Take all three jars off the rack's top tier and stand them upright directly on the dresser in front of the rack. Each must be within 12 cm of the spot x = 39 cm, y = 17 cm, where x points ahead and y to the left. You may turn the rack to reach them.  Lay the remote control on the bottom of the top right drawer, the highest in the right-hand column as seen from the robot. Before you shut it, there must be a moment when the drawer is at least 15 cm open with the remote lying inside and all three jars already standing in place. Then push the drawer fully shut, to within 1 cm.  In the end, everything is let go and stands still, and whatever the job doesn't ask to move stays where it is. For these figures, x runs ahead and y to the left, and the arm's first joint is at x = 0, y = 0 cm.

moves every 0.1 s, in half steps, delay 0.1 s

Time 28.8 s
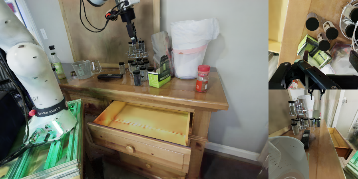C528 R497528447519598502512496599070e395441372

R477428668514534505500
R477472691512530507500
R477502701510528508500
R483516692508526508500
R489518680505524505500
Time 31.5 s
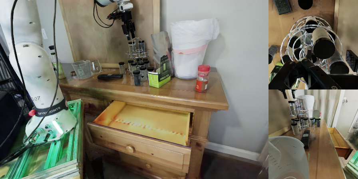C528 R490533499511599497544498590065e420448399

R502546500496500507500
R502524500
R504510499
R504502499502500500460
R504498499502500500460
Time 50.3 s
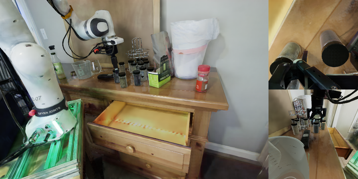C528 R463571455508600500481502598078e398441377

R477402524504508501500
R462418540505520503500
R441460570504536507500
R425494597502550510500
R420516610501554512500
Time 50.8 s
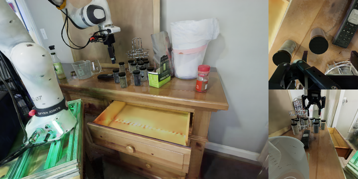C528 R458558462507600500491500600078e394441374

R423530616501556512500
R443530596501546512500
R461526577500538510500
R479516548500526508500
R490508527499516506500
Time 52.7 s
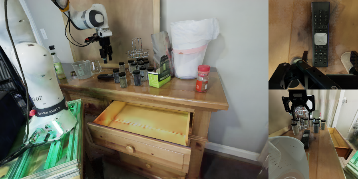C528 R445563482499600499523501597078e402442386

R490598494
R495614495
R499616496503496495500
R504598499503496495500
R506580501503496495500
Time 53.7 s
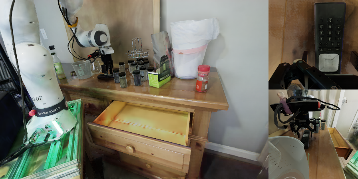C528 R441589481497600498523502597078e413446399

R512502499504496493460
R512502499502496493460
R512502497502496493460
R507504496503498495460
R503504497501498498460
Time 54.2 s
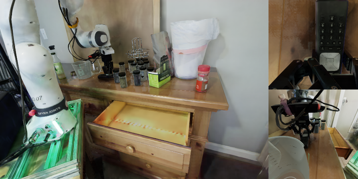C528 R443590481499600499522501598049e414447399

R501504496501500498460
R501504494500500498460
R501504494
R499504494
R499504494
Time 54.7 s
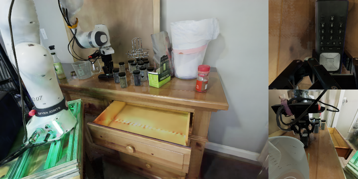C528 R443590482500600500522500598049e413446398

R499504494
R499504494
R499504494
R499504494
R499504494
R499504494
R499504494
R499504494
R499504494
R499482494
R499462494
R498424492
R498388492
R496344493
R492312494
R492318477501496504490
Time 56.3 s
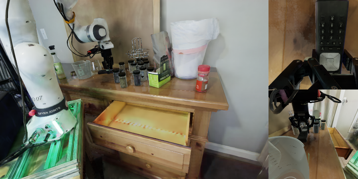C528 R445575481502600499524500597049e406444391

R494336458501494506490
R504384417501494506490
R517424385499496506490
R525460352500496508490
R530480330500498508490
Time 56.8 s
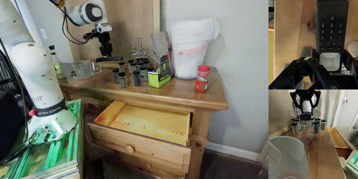C528 R450555468502600499525501597048e393441375

R532488321502498508490
R530486320501498506490
R530484320503496505490
R530484322
R534484321502494501490
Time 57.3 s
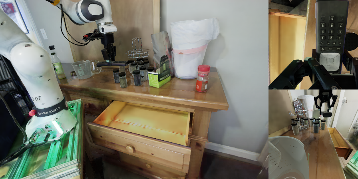C528 R459556439499600498527502596048e384442362

R537484322502496500490
R535494325
R536502328500496502490
R531536350e462512505
R528564372
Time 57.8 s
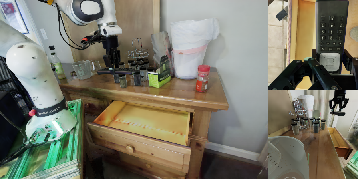C528 R469559403499600497529503596048e374446355

R522606414
R517638444500494500490
R510662475
R509676487497496505490
R511682493497496505490
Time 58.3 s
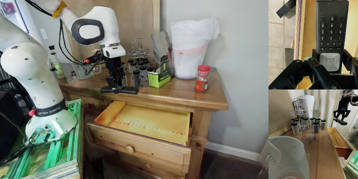C528 R471583393501600499529500596048e388444363

R515686494496498507490
R517684496496498507490
R520680497496498507490
R526678504495496505490
R527678508495496505490
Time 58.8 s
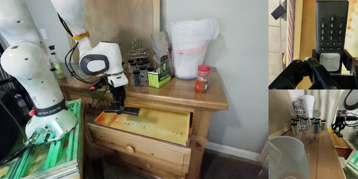C528 R470613393501600499529501596048e426448381

R527676508497496505490
R525674508
R524648506
R522622507
R520592507
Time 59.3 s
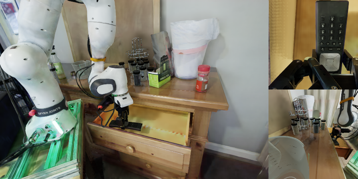C528 R471637394499600497527503596048e454467394

R520568507
R518552508
R516546506
R516532504502504500515
R514522505502504500515
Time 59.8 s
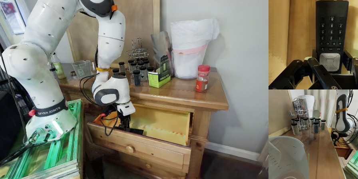C528 R472649394498600497526503597048e463480397

R514514505502504500515
R512508505500504500510
R510506506
R510506506
R507506504
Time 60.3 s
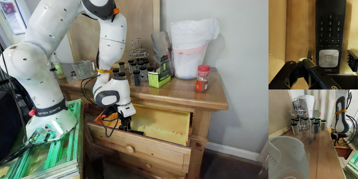C528 R473650395499600497528503596063e464482398

R504506501
R501504496
R499502494
R499500496
hold
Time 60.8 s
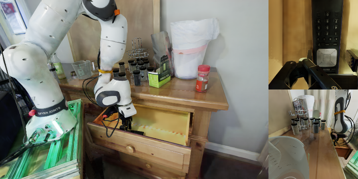C528 R474650395499600497528503596063e465482397

hold
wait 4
R500472500
R500448500
R496400493
R490358486
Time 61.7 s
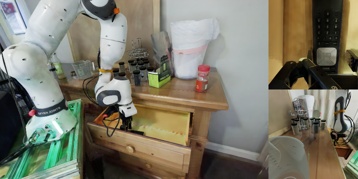C528 R474649395498600497528503596063e462479396

R487320479
R481296474
R481298472
R479308474
R488352458505486497460
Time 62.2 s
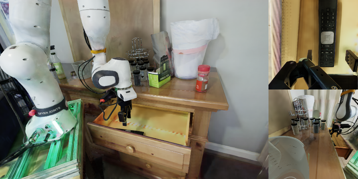C528 R476619390497600496528505596063e440455386

R496392441509472496460
R515440400511458495460
R531472367511450493460
R545492341511442493460
R556502326511436493467
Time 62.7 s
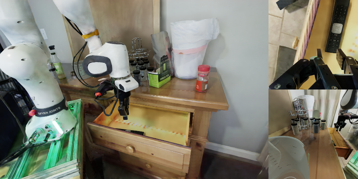C528 R478607377499600501510499600027e423444375

R570506316510430491477e556522451
R578512306511426493486e570530442
R578530314511424493495e589542433
R577546327513426493500e602552421
R565574369524436488500e610566401
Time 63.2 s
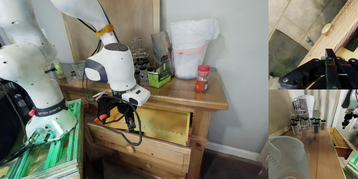C528 R486606350502600508474493596000e428447367

R550578418524454490500e597564408
R540602455539462484500e594582380
R534634489551466481500
R533660508562466477500
R530664513562470477500
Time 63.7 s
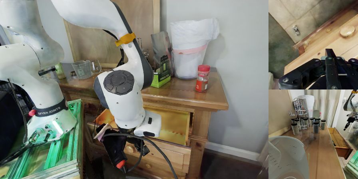C528 R492618339506595531446476581000e441457350

R530660515559474479500
R536626528540484486500
R542592543522492490500
R543556559509496496500
R541528568
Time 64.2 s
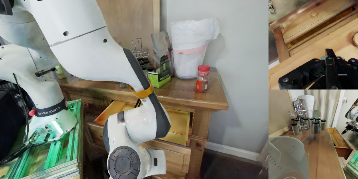C528 R496639345510579560433461563000e450478327

R542516578
R542516587493500504500
R548516612493502504500
R550518630493502506500
R550520638494502508500
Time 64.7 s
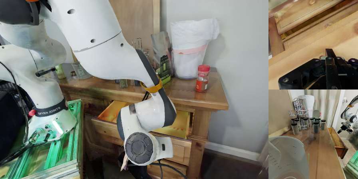C528 R507640363511578562430462561000e456482331

R551520640494502510500
R550520638496504509500
R550522636496506507500
R546522621496506507500
R540524605496506507500
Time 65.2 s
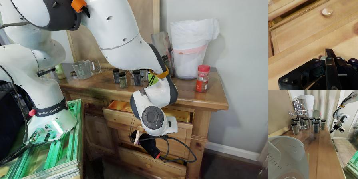C528 R516639386510578561430462560000e462484339

R530524579496506507500
R523524558496506507500
R517524545496506507500
R513524538494508508500
R511524526494508508500
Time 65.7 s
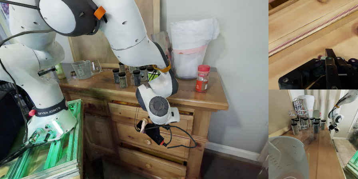C528 R522639400509578562429461559000e467487345

R506526517493508506500
R502526508493506506500
R501526504493506506500
R499524502493506506500
R499524502493506506500
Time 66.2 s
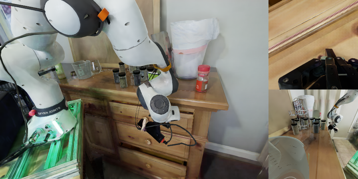C528 R523639402510578562430461560000e467488346

R499522502493504506500
R499516502495504503500
R500510502
hold
hold
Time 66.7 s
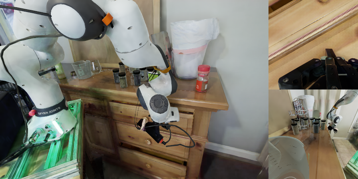C528 R523642402510580559433462563000e469490347

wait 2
R495490487
R487482472
R477466448502498500540
R464448422502498500540
R456430406502498500540
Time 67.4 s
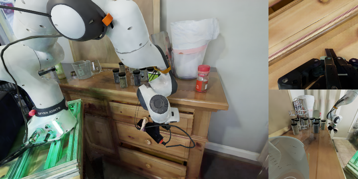C528 R523642400510580559434461564011e467488346

R447416400502496500540
R444420415500494500540
R445430433500492500540
R448448457498492500540
R454464472499492502540
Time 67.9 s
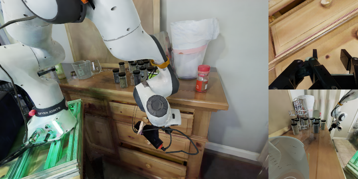C528 R521633388512579560434461564051e462481343

R458474481499494502532
R463480482500494502523
R467482481500494502514
R470480480500494502505
R475480481
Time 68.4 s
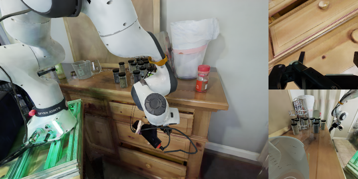C528 R517632387510580560433461563087e460478343

R482484486
R490488492
R496496499
hold
R503504503
